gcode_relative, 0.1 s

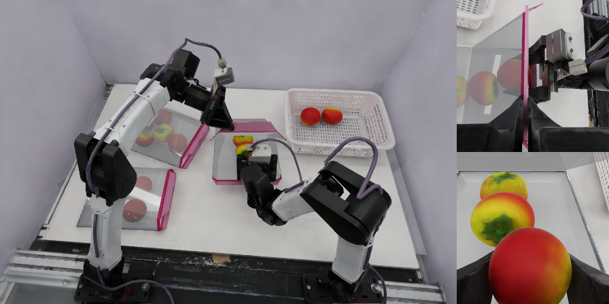R 363 -92 73, 97 -3 -24, -2 -100 3, 66. L 378 -16 242, -15 -90 -42, -94 0 33, 3. Camera -129 -27 838, 57 3 -82, 1 -100 -3

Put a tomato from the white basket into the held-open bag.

T1 G91 G1 X5.1 Y0.0 Z-0.9 A0.0 B-0.7 C0.0 S35.4
T2 G91 G1 X0.0 Y0.0 Z0.0 A0.0 B0.0 C0.0 S0.0
